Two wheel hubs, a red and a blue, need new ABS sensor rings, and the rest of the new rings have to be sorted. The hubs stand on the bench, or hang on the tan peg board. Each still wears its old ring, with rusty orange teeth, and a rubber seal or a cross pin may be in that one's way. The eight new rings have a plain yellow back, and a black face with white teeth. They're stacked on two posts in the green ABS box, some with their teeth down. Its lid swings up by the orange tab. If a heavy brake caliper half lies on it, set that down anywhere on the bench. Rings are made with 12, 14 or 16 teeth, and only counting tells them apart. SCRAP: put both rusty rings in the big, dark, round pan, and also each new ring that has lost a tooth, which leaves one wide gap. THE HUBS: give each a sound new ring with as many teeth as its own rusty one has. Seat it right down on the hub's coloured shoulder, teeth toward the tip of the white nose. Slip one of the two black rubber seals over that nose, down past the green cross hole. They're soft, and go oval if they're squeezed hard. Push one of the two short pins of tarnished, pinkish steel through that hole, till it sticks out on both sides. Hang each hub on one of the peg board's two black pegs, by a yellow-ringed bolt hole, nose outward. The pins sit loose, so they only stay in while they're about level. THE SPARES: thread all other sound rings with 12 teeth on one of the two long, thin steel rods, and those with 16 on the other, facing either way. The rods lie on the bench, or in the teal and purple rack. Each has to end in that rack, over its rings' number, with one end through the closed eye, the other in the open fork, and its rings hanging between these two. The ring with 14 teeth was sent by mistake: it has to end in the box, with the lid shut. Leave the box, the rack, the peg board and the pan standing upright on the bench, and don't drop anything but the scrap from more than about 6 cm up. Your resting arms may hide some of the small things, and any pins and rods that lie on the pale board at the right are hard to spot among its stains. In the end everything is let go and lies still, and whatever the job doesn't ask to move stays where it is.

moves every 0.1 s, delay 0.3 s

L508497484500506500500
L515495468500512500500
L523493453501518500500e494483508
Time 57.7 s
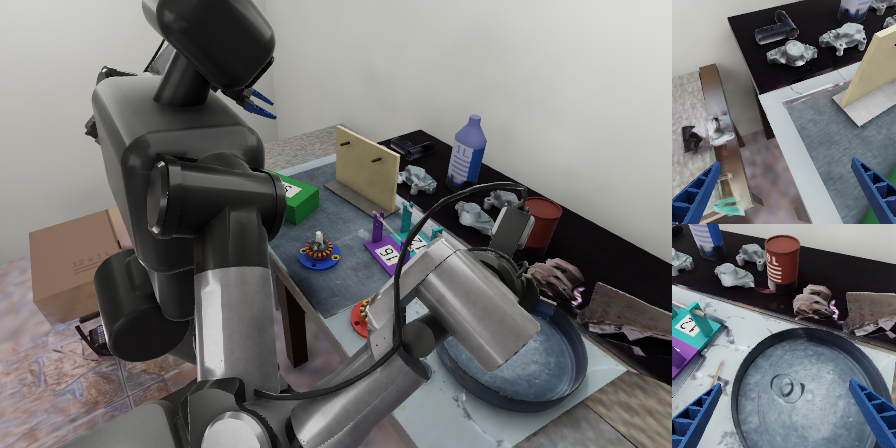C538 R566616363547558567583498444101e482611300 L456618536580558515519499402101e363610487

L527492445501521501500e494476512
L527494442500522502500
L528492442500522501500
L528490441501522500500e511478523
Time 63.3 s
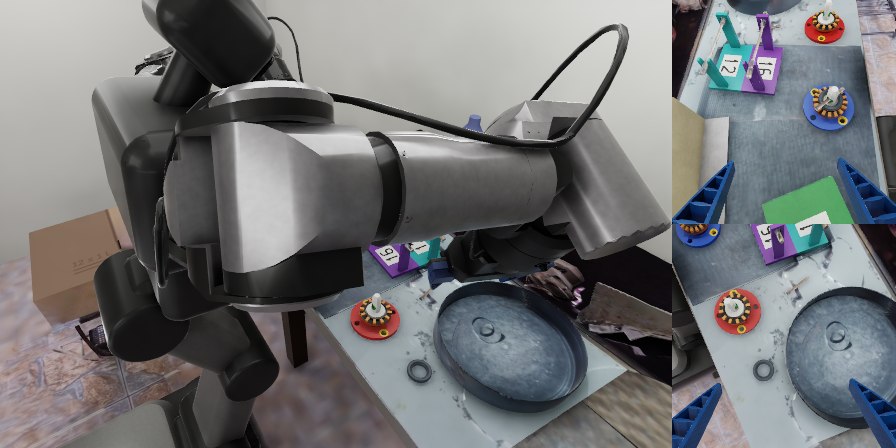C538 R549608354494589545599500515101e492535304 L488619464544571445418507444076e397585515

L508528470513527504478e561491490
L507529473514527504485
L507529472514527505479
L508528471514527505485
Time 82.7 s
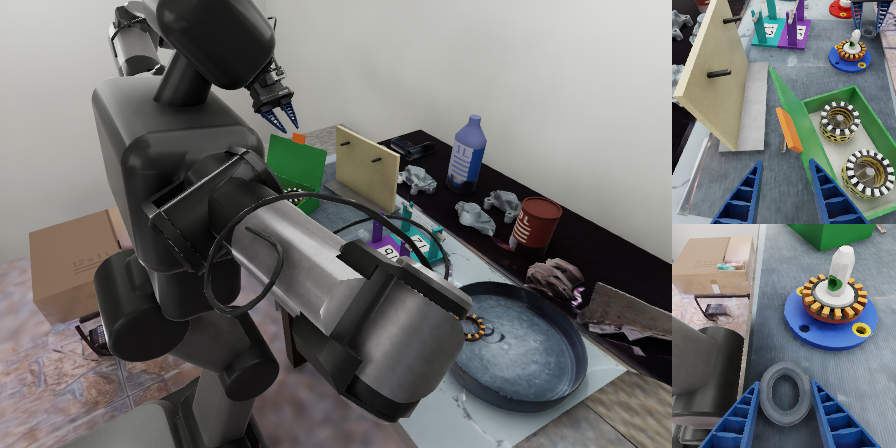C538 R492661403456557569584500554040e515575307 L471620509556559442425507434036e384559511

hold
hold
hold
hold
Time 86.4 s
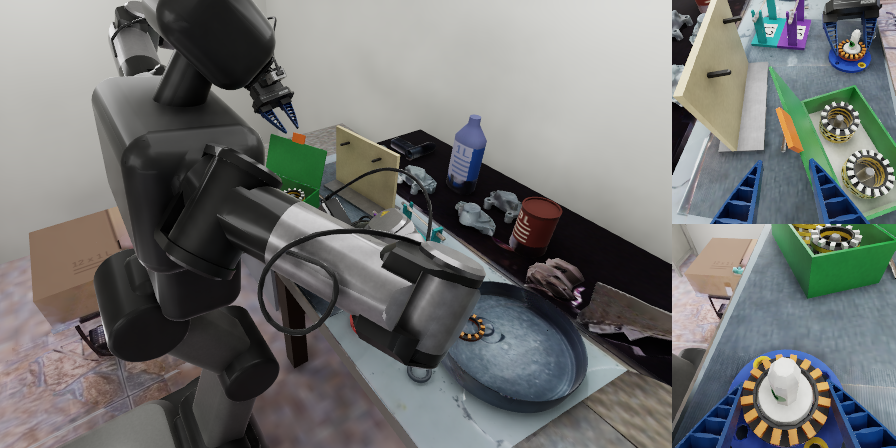C538 R489659430445557560574501567064e528588328 L470620509555560442424507435037e384558510

R515461490501501498490 L479514480521517513514
R528487478500502497490 L481531481520516511509
R540499464497505498490 L481549481518515511512
R547498459496506498490 L482559482518514511509
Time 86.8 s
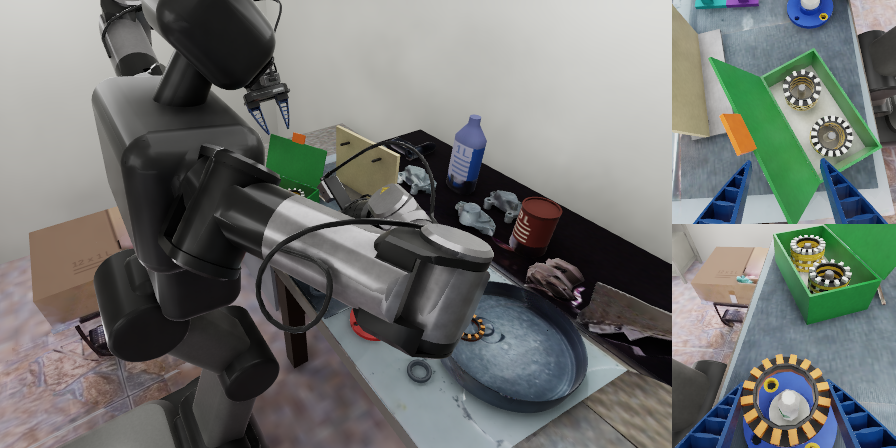C538 R490644429444557560574501567064e528580325 L462619502531583454412507453055e383551508

R551498456495506498490 L486550484513511508508
R550497456496506498490 L490535487508508506500
R550497456496507498490 L495517494504504503500
R550498456495507498490 L499505496
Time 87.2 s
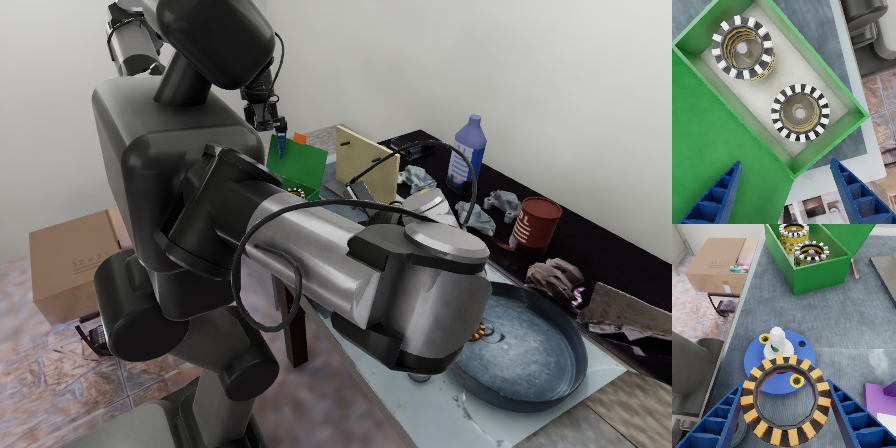C538 R505641415449561561577501564064e522571315 L454639496509596475404502473070e385556510

R550498456496506498490
R550497456496506498490
R549502457494509497490
R549507459492512496490
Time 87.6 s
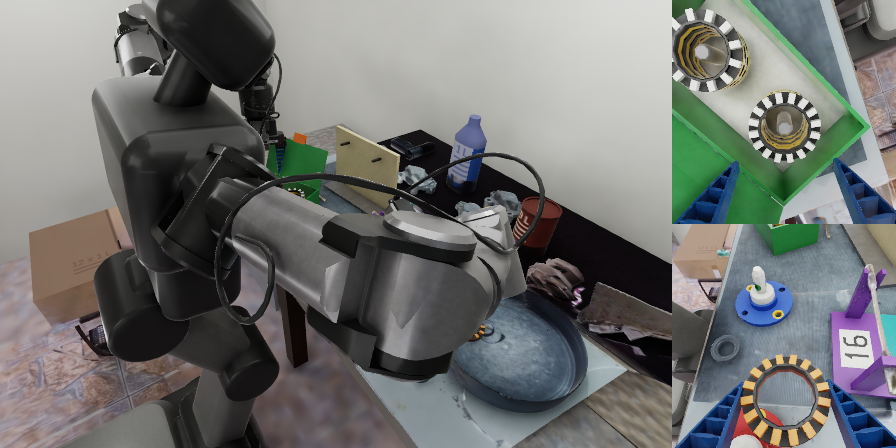C538 R525640396455565561582503557064e518564310 L452646494504598480402500478072e387561512

R546515458488517495490
R545521458486520494490
R544526458484522494490
R544529459482524493490
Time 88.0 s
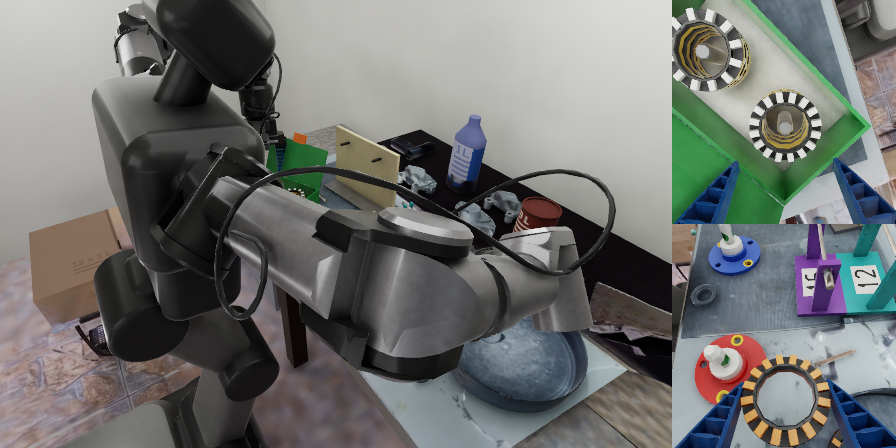C538 R545642379467573560590504544064e516562309 L452646494504598480402500478072e387561512

R532522469487518494490
R521515479491512496490
R510508489495506498514
R503502498499501499513
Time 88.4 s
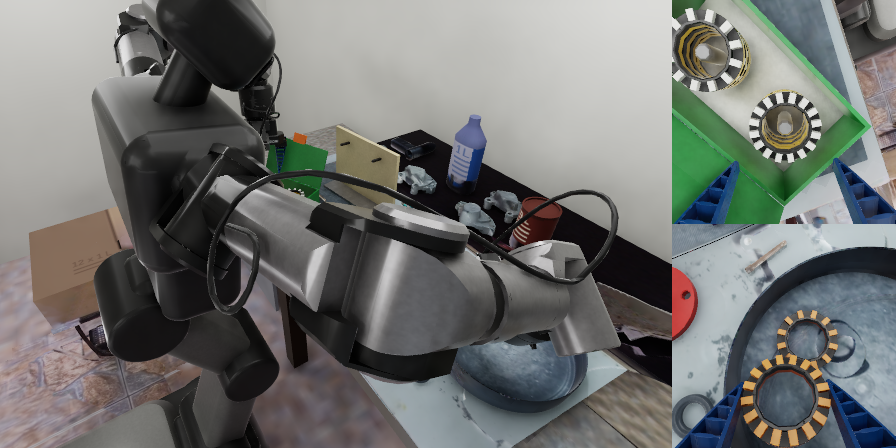C538 R563652363492588548599502513064e514560308 L452646494504598480402500479072e388561512

R501500501500500500509
hold
hold
hold
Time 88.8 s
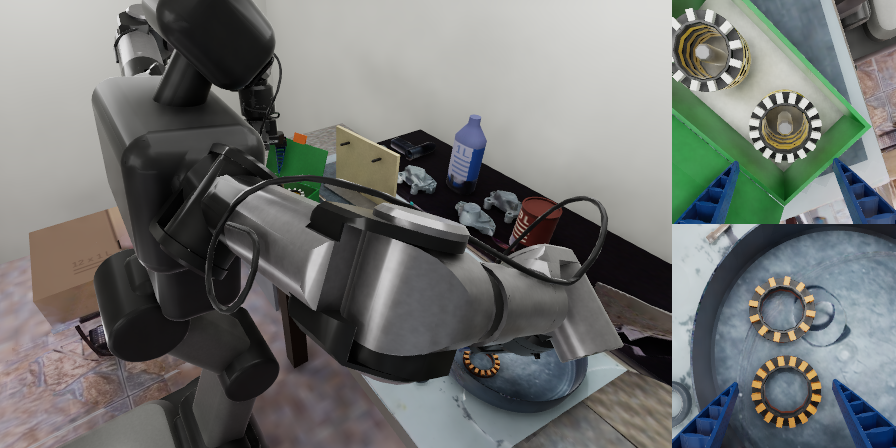C538 R567655358498591542600500504075e514560307 L452646494504598480402500479072e388561512

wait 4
L502512488
L505525476
L502520481
L500509493
L500503501499500500481
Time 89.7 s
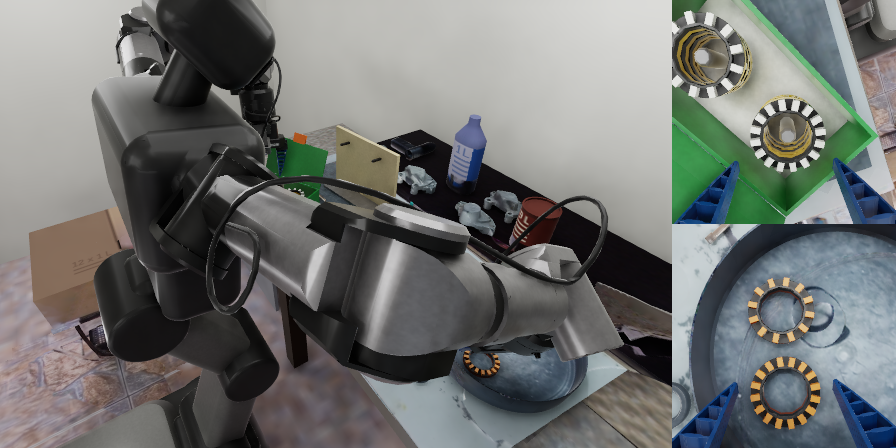C538 R567655359498591542600500504075e515561307 L453649491505598481402500478072e388563513

L499501500499500500481
L499500501500499500489
L499500501500499501490
L499500500500500501490
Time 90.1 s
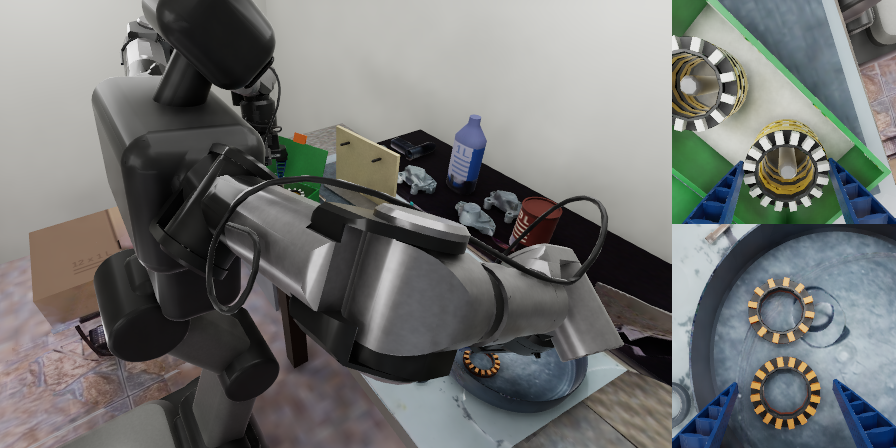C538 R567655359498591542600500504075e515561307 L454653488505598480402500479064e390567514

L499500500500500500490
hold
hold
hold
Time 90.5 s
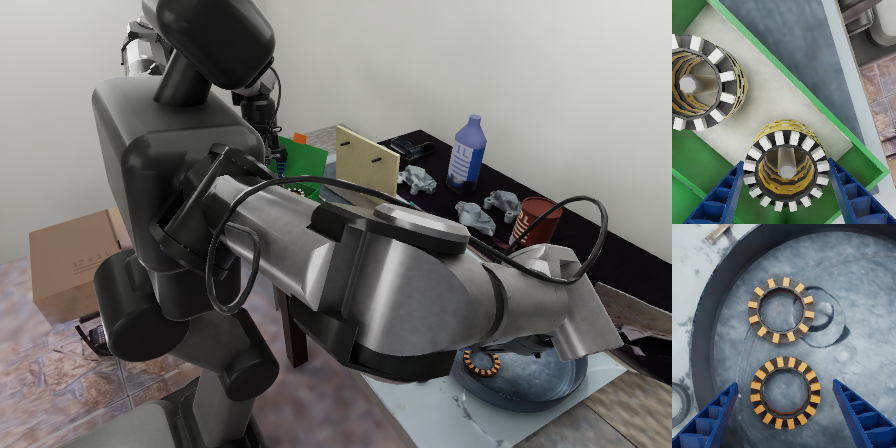C538 R567655359498591542600500504075e515561307 L453653488504598479402500479064e390567514

hold
R500487500 L500486500
R500475500 L500472500
R502480500 L513474489
R501493500 L521483475
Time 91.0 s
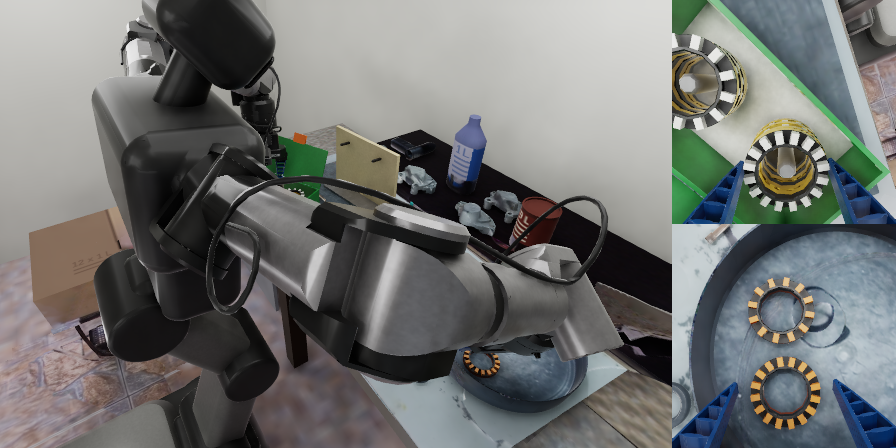C538 R567655359497591542600501504075e514560307 L453652487504598479402499478064e391567514

L530485460
L535482454
L537484449
L537487449e569506495
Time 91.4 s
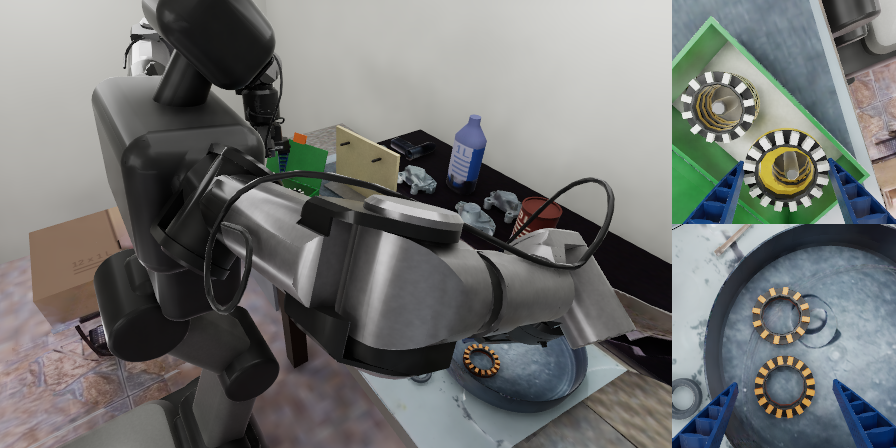C538 R567649359498591542600500504075e513558307 L458644480503598479403498477064e397568515

L536492450e568499488
L536496450
L535501449
L535504449
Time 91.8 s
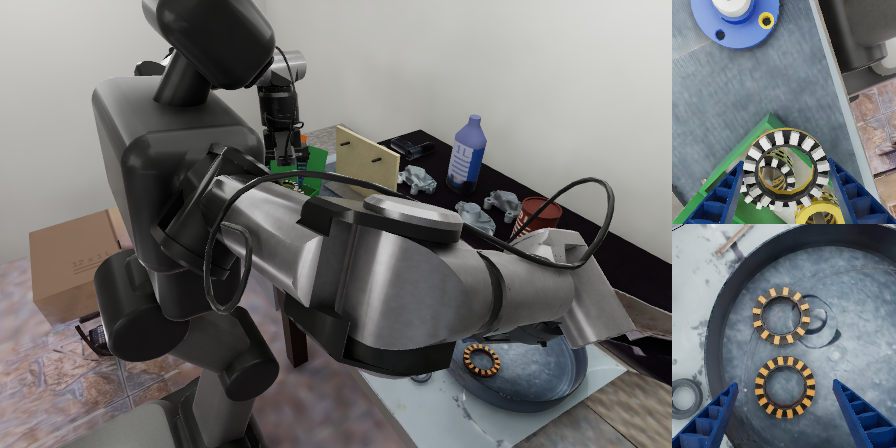C538 R567649359498591542600500504075e513558307 L472638460504598479403499477064e422576515

L527504461e543490474
L519502472e528484480
L510501488
L503500496
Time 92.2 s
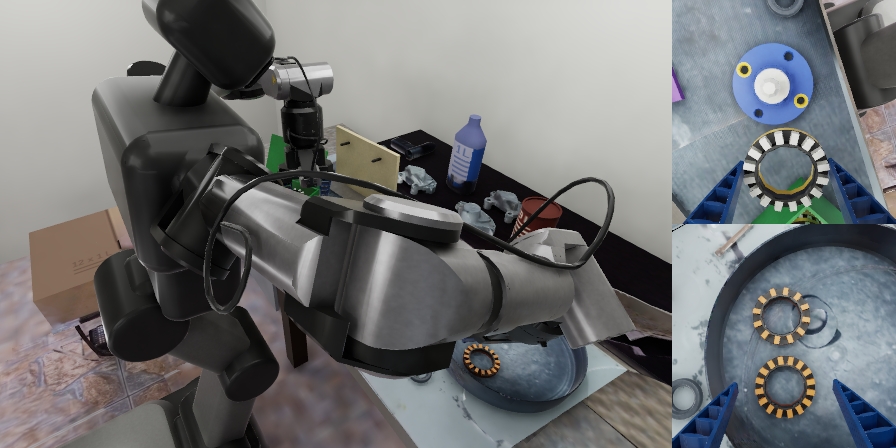C538 R567649359498591542600500504075e513558307 L486639440504598479402500478064e447578506

hold
hold
hold
L504505486
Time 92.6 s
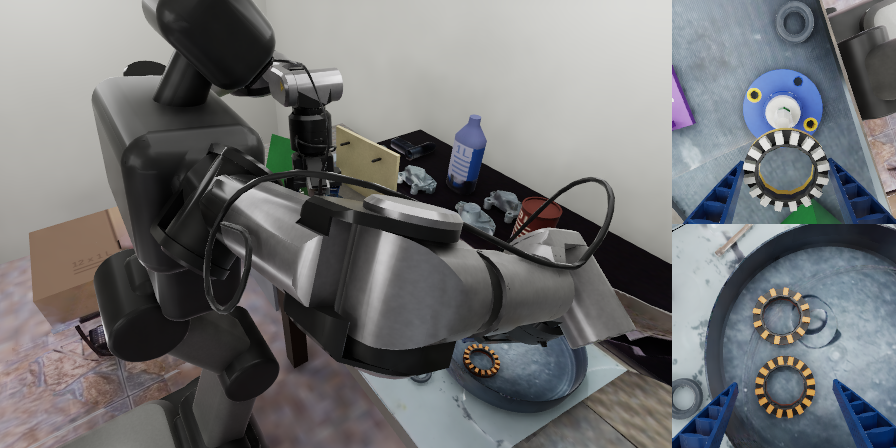C538 R567649359498591542600500504075e513558307 L489639435504598480402500479064e453575501

L508511472
L504520478
L501525493e505495495
L499528500e501493499
L500528503
L499517502
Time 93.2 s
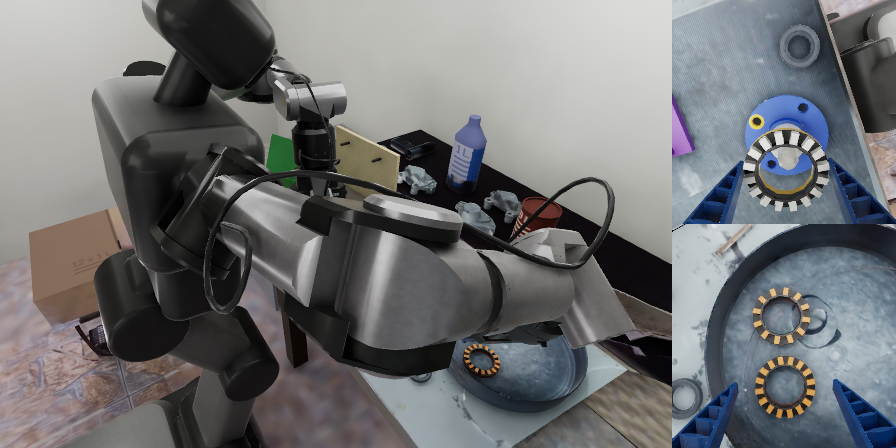C538 R567649359498591542600500504075e513558307 L492645427505598479402500479064e458577497

L498505499
hold
hold
L500501499501500499490
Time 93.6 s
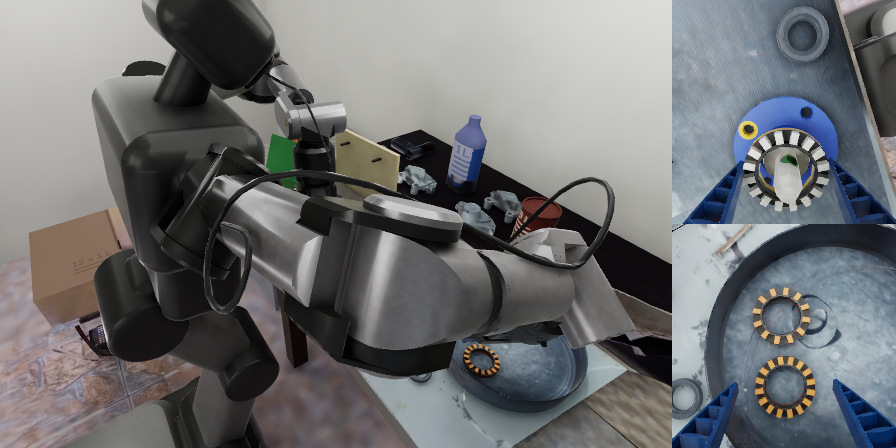C538 R567649359498591542600500504075e513558307 L491654428504598480402500478064e458577496

L500503498
L499505499
L499505499e502490498
L499505499e502489498
L501504502
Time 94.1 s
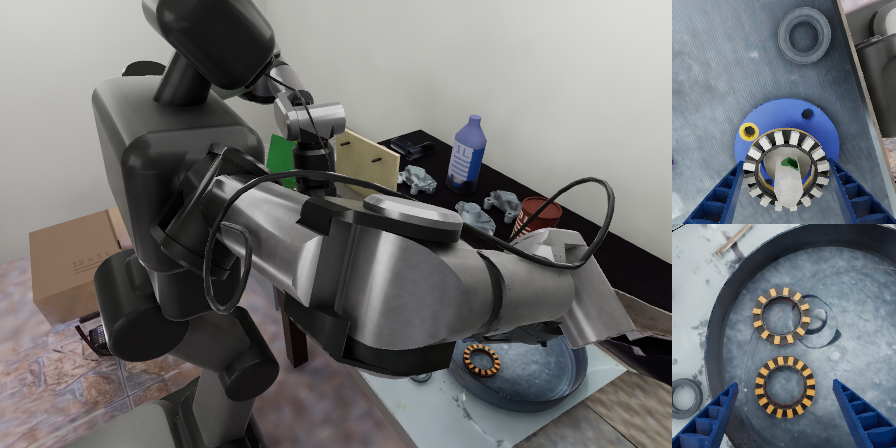C538 R567649359498591542600500504075e513558307 L492654428505598481402501478064e459576496

L500505501
L500505500
L500506500
L500506500
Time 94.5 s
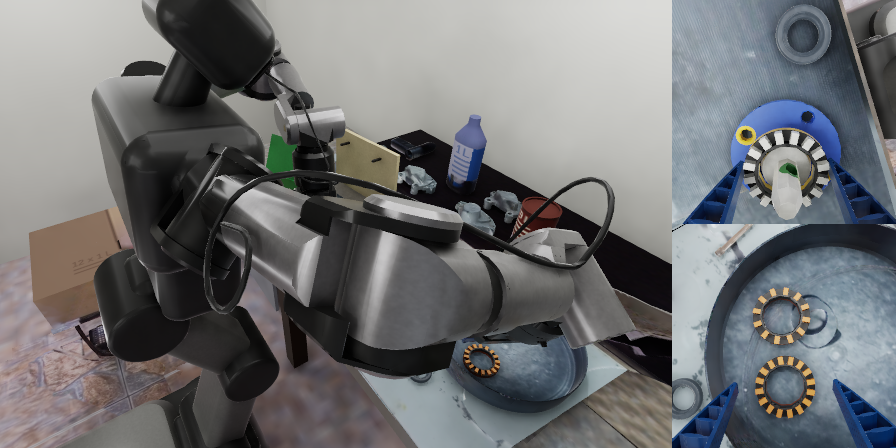C538 R567649359498591542600500504075e513558307 L491656427505598481402501478064e459574496

L500504500e501496498
Le501494498
L500500500
hold
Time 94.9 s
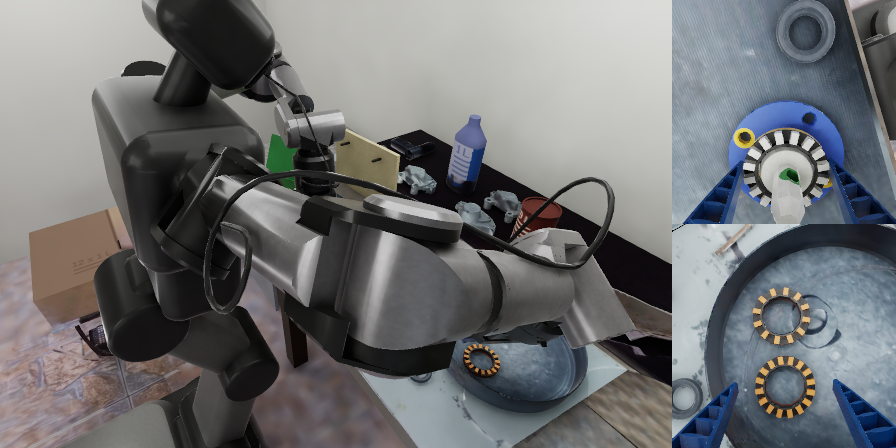C538 R567649359498591542600500504075e513558307 L491658427505598481402501478064e459575495

hold
hold
L500500500500500500515
L500500500500500500515
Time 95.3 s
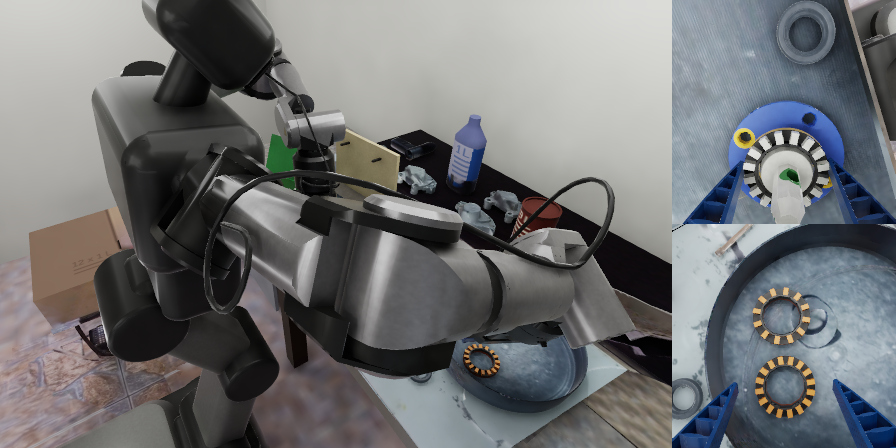C538 R567649359498591542600500504075e513558307 L492658427505598481402501478064e459574495

L500500500500500500511
hold
hold
hold
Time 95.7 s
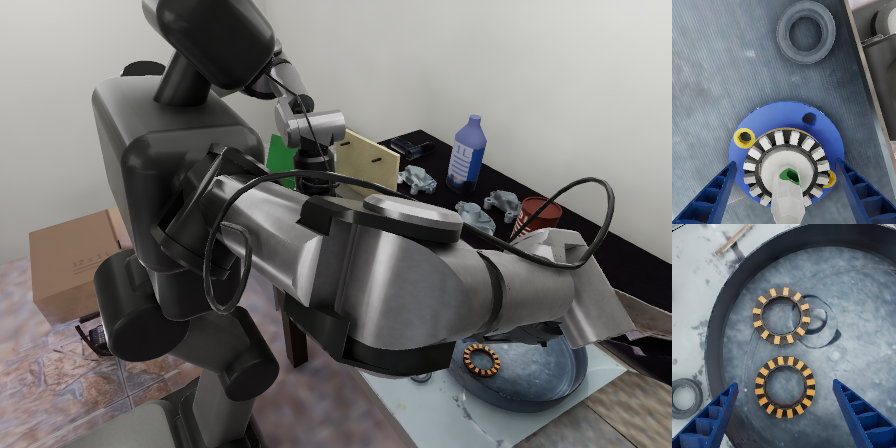C538 R567649359498591542600500504075e513558307 L492658427505598481402501478077e459573495

hold
L499488502
L498475504
L488473525
L476478544
L468484556
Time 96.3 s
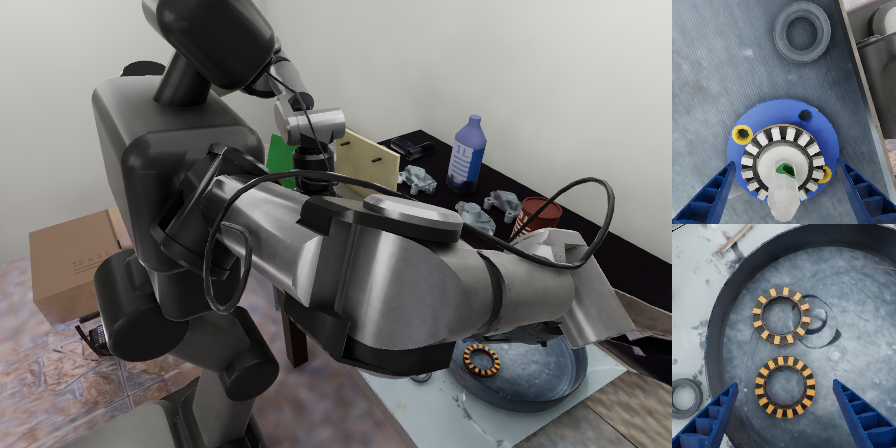C538 R567649359498591542600500504075e513558307 L491655428504598481402500478078e457572497

L466485557
L465490558
L465493558
L465499558
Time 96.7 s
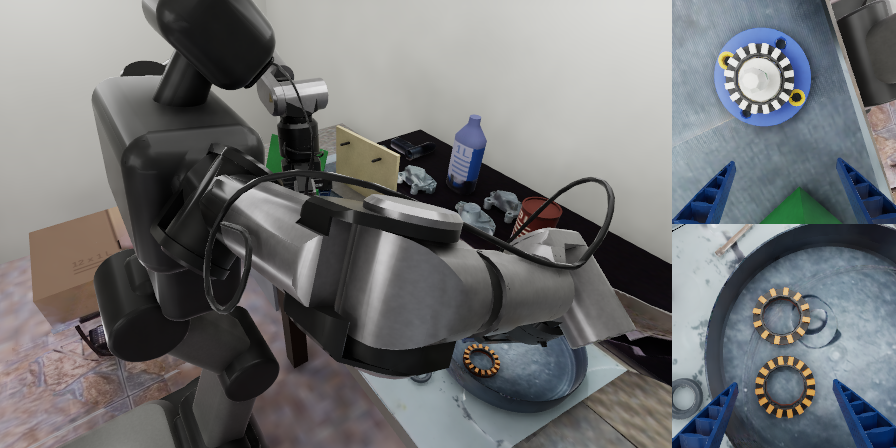C538 R567649359498591542600500504075e513558307 L481646446505598480402501479078e440565508

L465503558499498500500
L463506559499498501496
L463508560e445492490
L471507546e463495491
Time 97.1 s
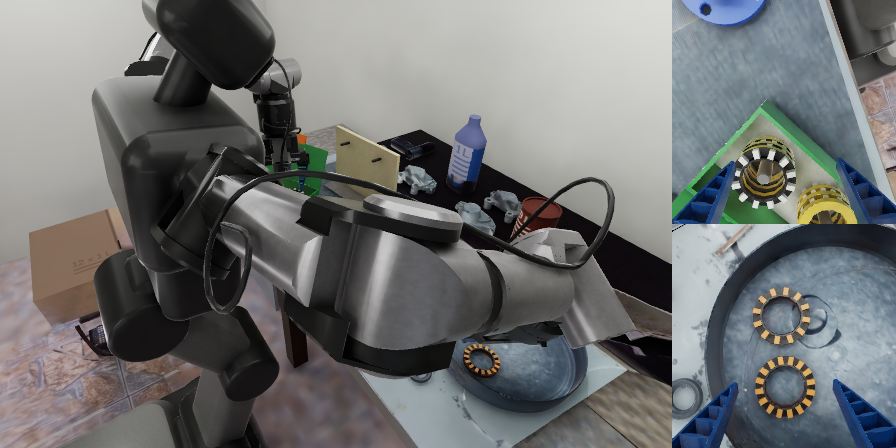C538 R567649359498591542600500504075e513558307 L467644470505598480402501480078e411560515

L480505532
L491503515
L497501505
hold
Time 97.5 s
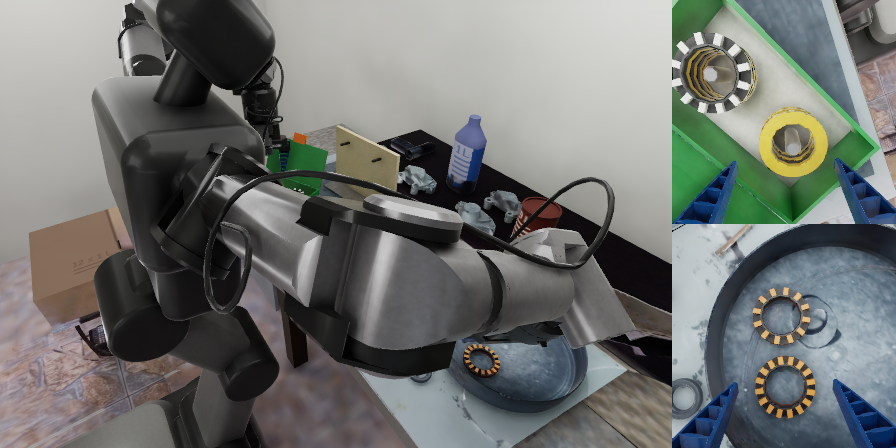C538 R567649359498591542600500504075e513558307 L454647491505598480402500479075e391557512

hold
L500505489
L502511479
L501518483
L500522493
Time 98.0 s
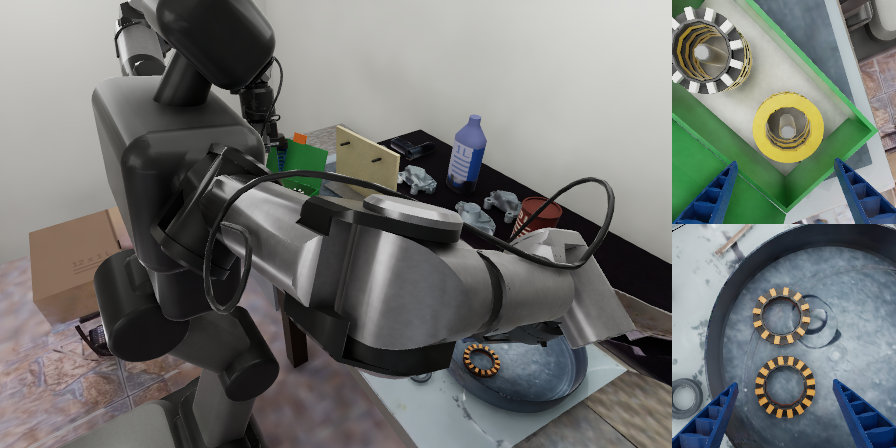C538 R567649359498591542600500504075e513558307 L453648493505598480402500478075e390556512

L499516498
L499508498
L500503500500500500479
L499501500500500500479
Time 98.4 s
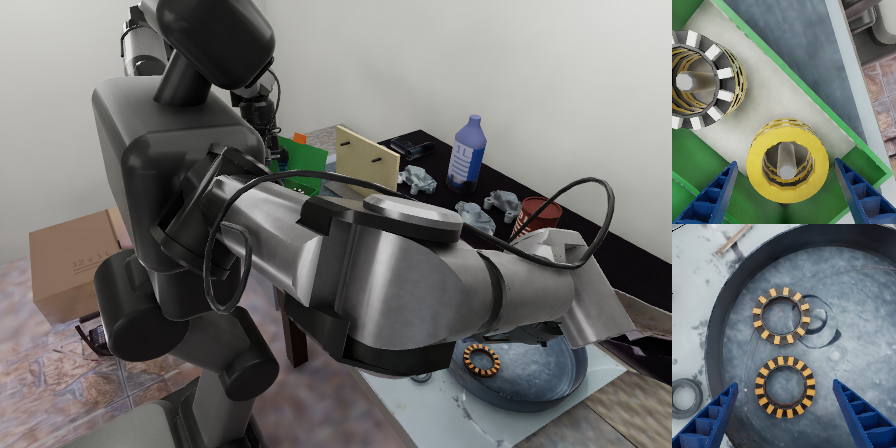C538 R567649359498591542600500504075e513558307 L453654488505598480402500478075e392559513

L500501500500500500489
L500501500500500500490
L500500500500500500490
L500500500500500500490
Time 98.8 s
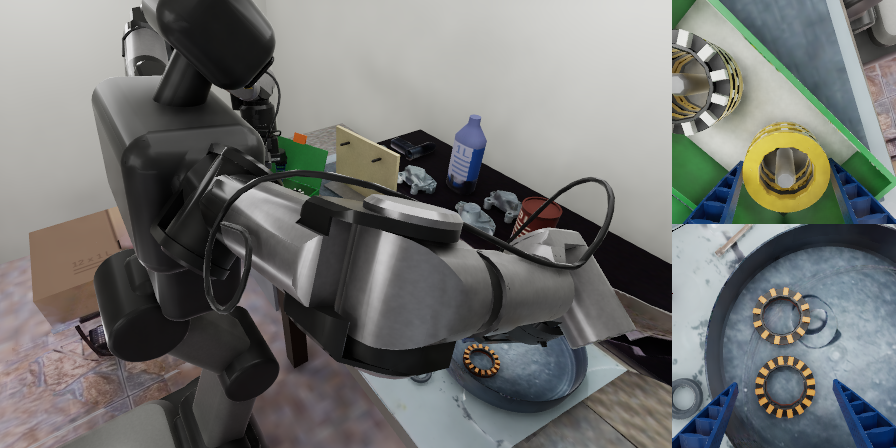C538 R567649359498591542600500504075e513558307 L453656488505598480402500478064e392560513

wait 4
R492491514504501506500 L500480500
R484483528508501512500 L500460500
R479473543512501517500 L518458500496499492490
R475468550513502521500 L532467497490498485490
R474467552514502521500 L543465496486495480490
R474467552514501521500 L550459495483493477490
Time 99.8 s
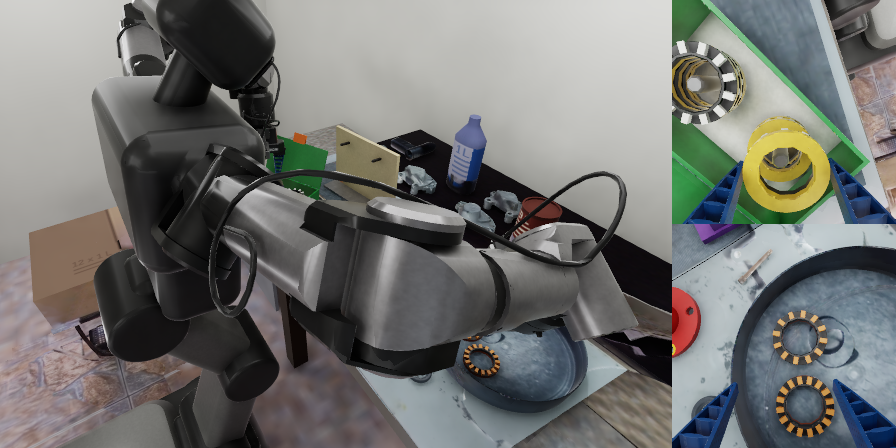C538 R562644366487586549599513503075e515560308 L453647487506597477402501478064e390556512

R473467551514501522500 L552456495482493475490
R473466552514501521500 L551456495482494476490
R473467551514501521500 L548459490481494476490
R472467551514501522500 L546461484481493476490
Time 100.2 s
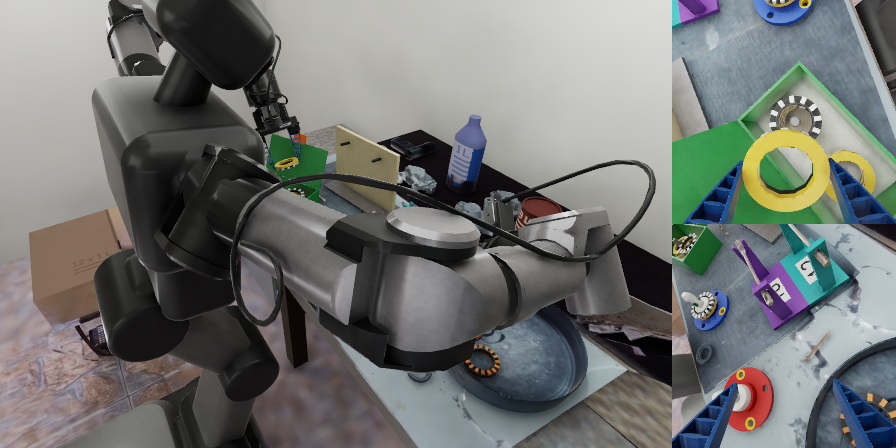C538 R550631387463566565590544506075e520566313 L472631484536583458408524469064e386553509

R477475540511501518500 L531474482485494482490
R483482529508501513500 L519483481489497487490
R485484525507501511500 L515486480489498489490
R485484526507500511500 L515486481489497489490
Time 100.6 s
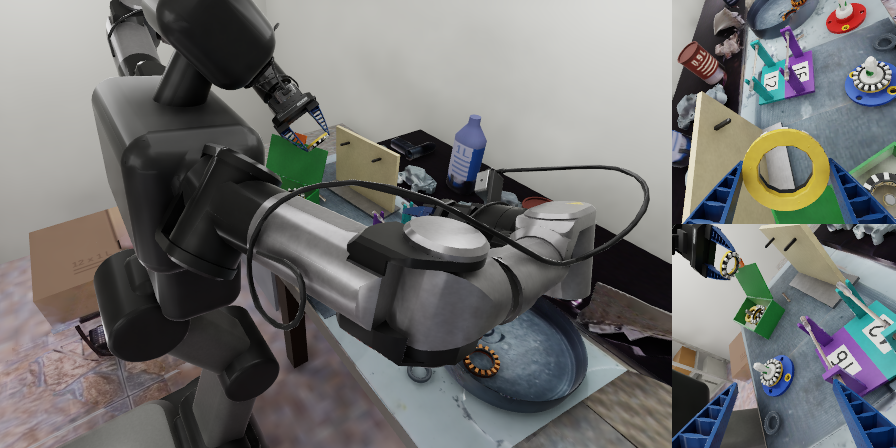C538 R539617407449538577573567515075e524572317 L492614479565552444424544453063e385554510

R485484525506500511500 L514486479490497488490
R485484525507501511500 L514486476490498488490
R485483525507501512500 L513486475489498489490
R485484525507500512500 L513486476489497488490e504533507
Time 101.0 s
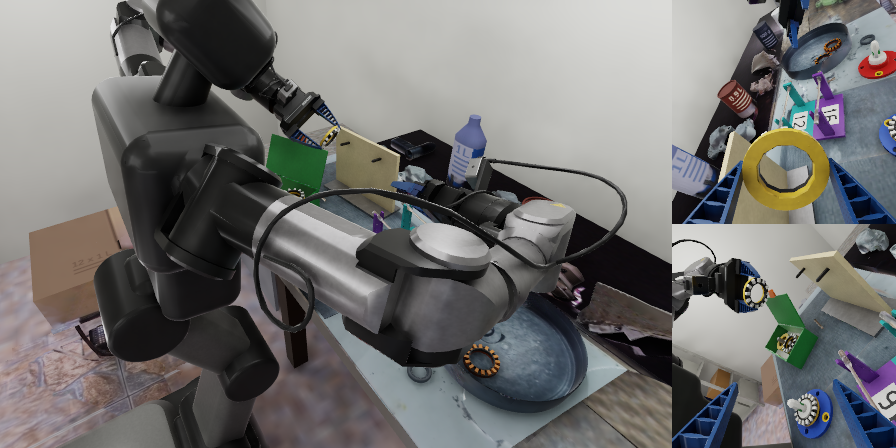C538 R533610418445521581561576522075e526576320 L499607471575530441435550443064e387558511

R485483525507500511500 L513486476489497488490e503543506
R485484525507501511500 L513485477489497488490
R485484525507501512500 L514484476489498488490
R485484525507500512500 L514484476489498488490
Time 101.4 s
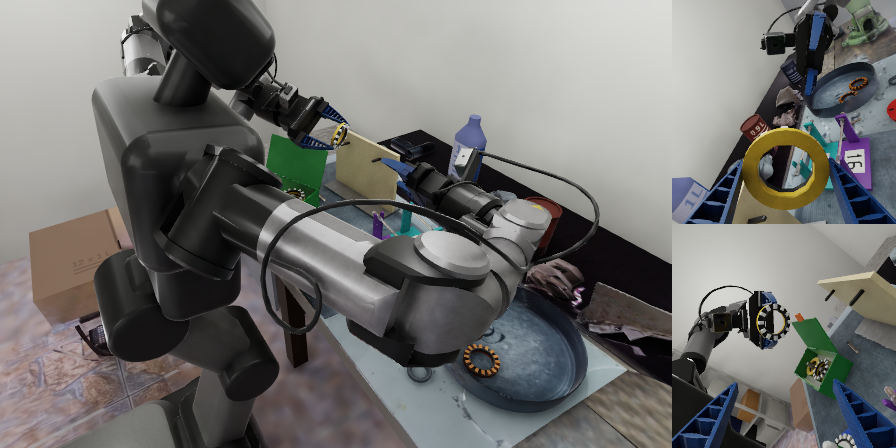C538 R527603428444503583548583529075e527581323 L505602461581507441447552433064e389568514

R485484524507500511500 L513484478489497488490
R486484523506500510500 L512484479490497488490
R491491513503500506500 L507490488494499493490
R497497504 L502495498498500498490
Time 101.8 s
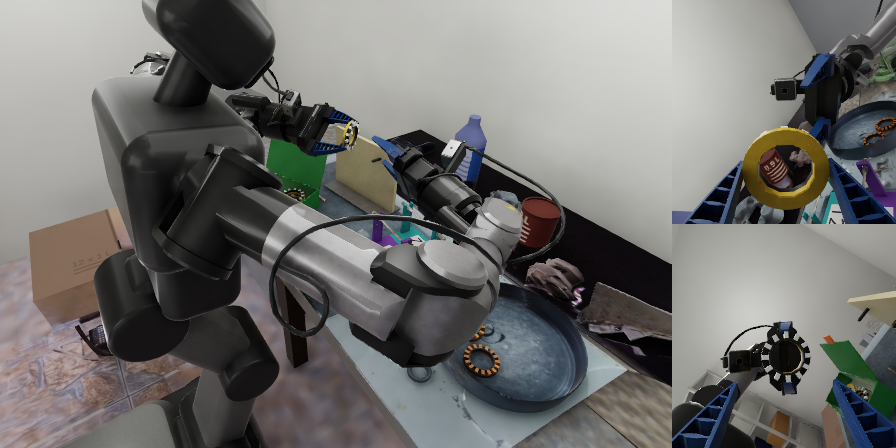C538 R522596439446486583534587537075e528587326 L511596451582485445459550424064e392589513

L500498501e499504498
L500498500e499504498
L500497501
L500497501
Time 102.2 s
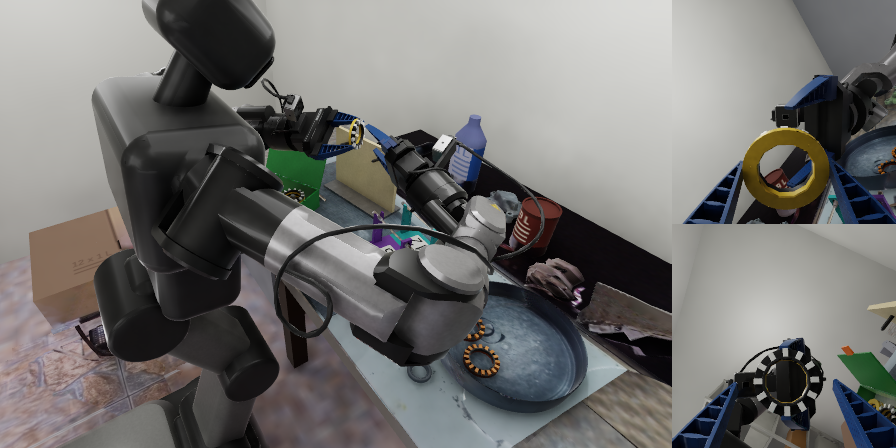C538 R519593443448479582528587540075e528590329 L513593447581475448464548420064e395603510

hold
hold
hold
hold
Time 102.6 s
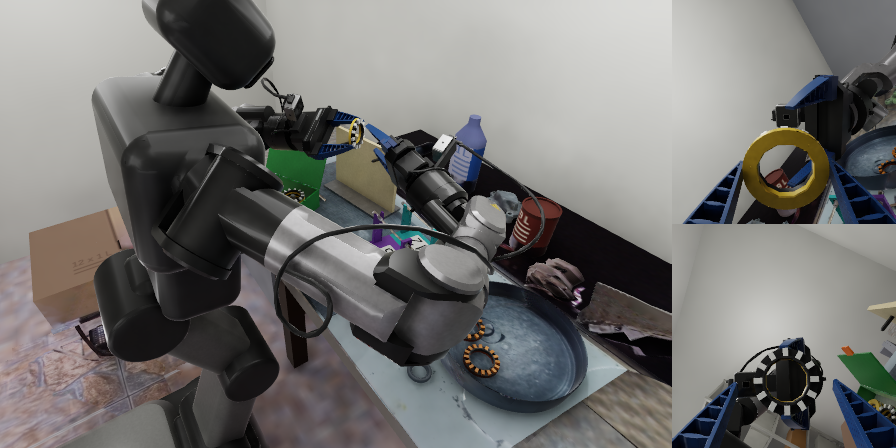C538 R519593443448479582528587540075e528590329 L513593447581475448464548420064e395603509

hold
hold
R492499506
R485499512500500499500
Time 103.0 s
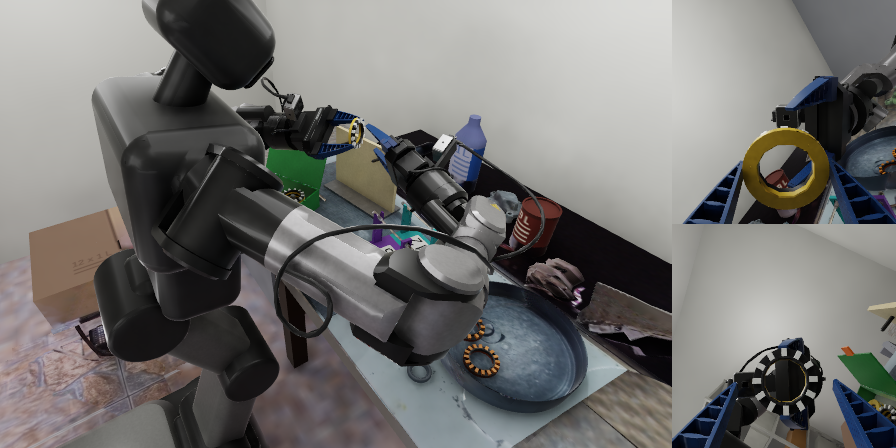C538 R519593443448479582528587540075e528591329 L513593447581474448464548420064e395603509

R480498514
R480498514500499498500
R485499509
R492499504
R497500501500500499477
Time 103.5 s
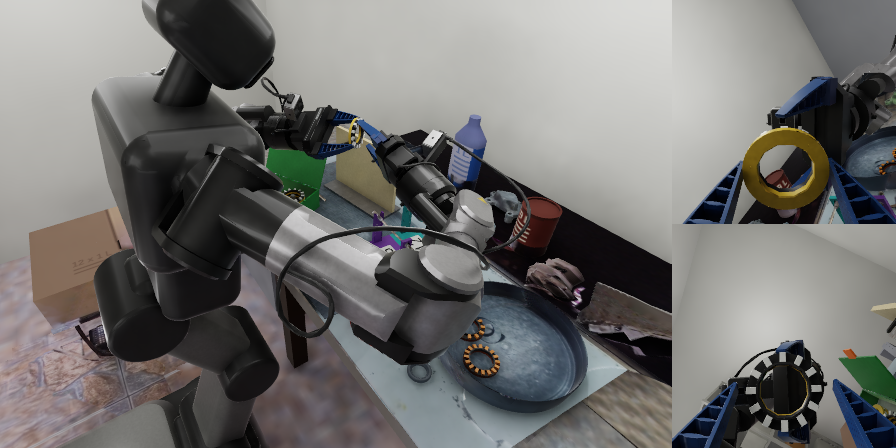C538 R514593448448479583529587540075e529591330 L513593447581474448464548420064e395603509

R498500500500500499477
R498500500500500500488
R498500500500500500490
R498500500500500500490
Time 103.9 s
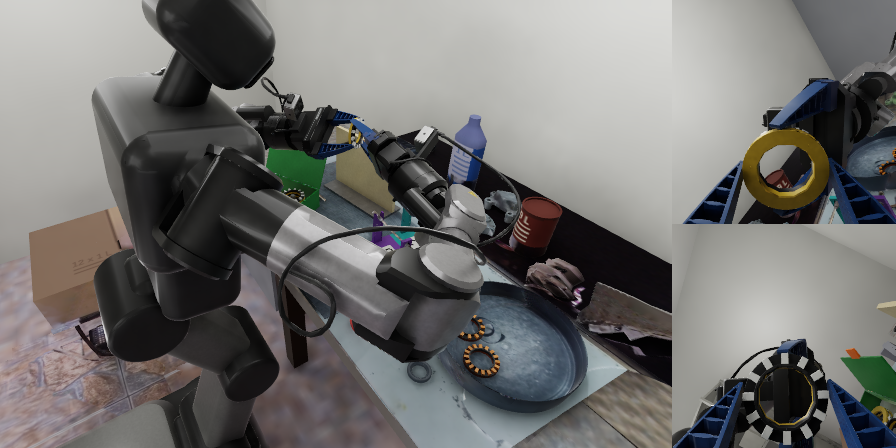C538 R511592450448480583529587540065e529592331 L513593447581474448464548420064e395603509

R498500499500499499490
R498500499
R499500499
hold
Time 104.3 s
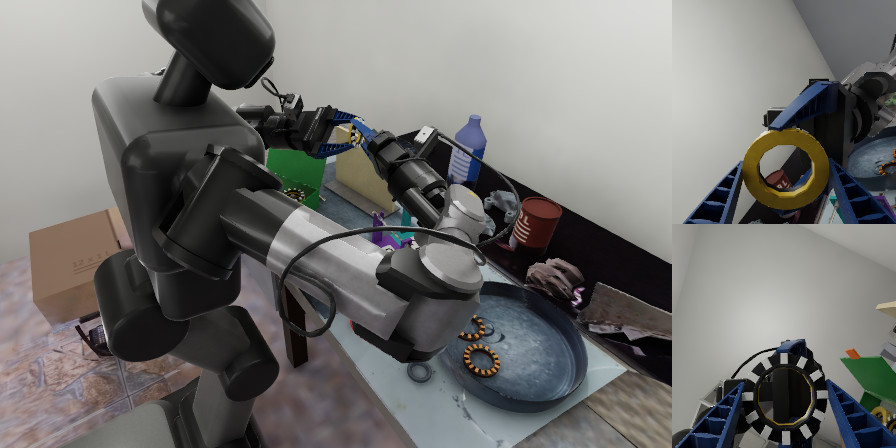C538 R511592450448480583529587540063e529592331 L513593447581474448464548420064e394603509

hold
L500500500500500500515
L500500500500500500515
L500500500500500500511
hold
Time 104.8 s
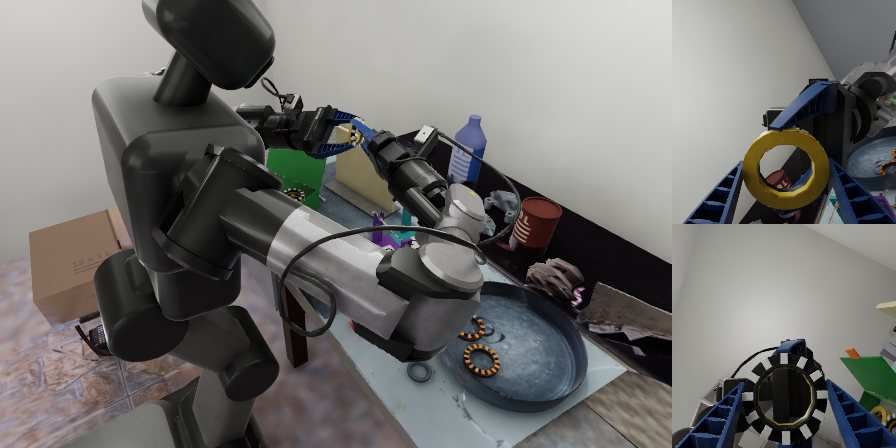C538 R511592450447480583530587540063e529592331 L513593447581474448464548420065e394603509

hold
hold
hold
R508505490499499496490 L486504510500500501500
